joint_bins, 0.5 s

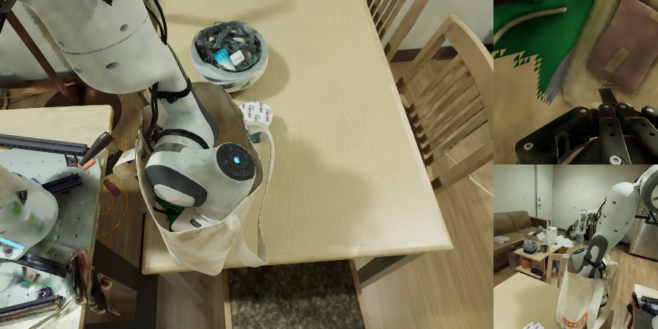R joints 27 33 -27 -141 18 151 70, 365 -64 37, -32 -11 -94, 94 7 -33, 0. Camera 479 -295 852, 2 47 -88, 100 -6 -1

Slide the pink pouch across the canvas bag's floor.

126 130 130 128 127 133 123 0
